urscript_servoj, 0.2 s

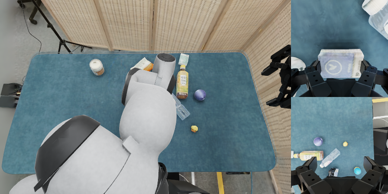R joints 20 -30 -23 -123 -11 95 48, 403 -322 452, 0 1 -100, -100 3 0, 85. L joints -61 37 33 -113 -30 125 -43, 458 -27 39, -28 6 -96, -20 -98 0, 66. Camera 188 1 843, 37 3 -93, 10 -100 1
servoj([0.3543, -0.5222, -0.4044, -2.1542, -0.1956, 1.6660, 0.8293]) # right
rq_move(1) # right
servoj([-1.0599, 0.6496, 0.5725, -1.9705, -0.5282, 2.1751, -0.7435]) # left
rq_move(58) # left

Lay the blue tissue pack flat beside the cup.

servoj([-1.0640, 0.6503, 0.5671, -1.9835, -0.5425, 2.1978, -0.7519]) # left
rq_move(178) # left
